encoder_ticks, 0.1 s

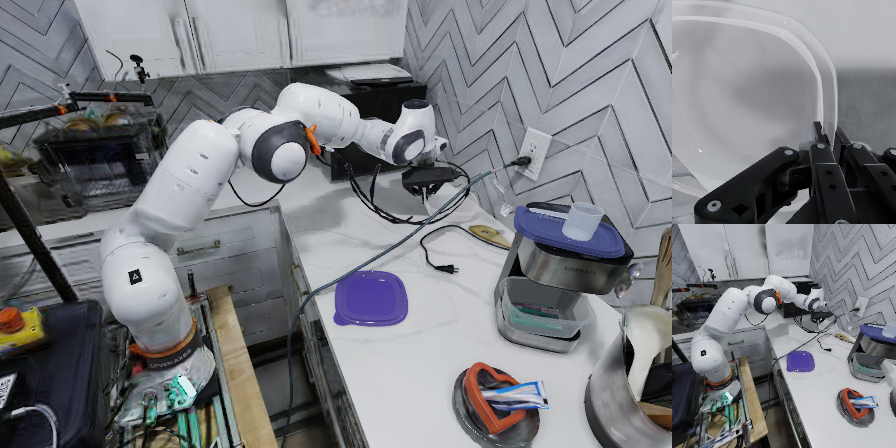R joints 8 42 3 -74 -2 135 -44, 806 152 36, 30 5 -95, -78 59 -21, 7. Camera 139 -568 602, 35 74 -57, 90 -44 -2
2143,2529,2085,1211,2024,3583,1553,7

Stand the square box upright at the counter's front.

2142,2512,2087,1213,2026,3559,1552,0
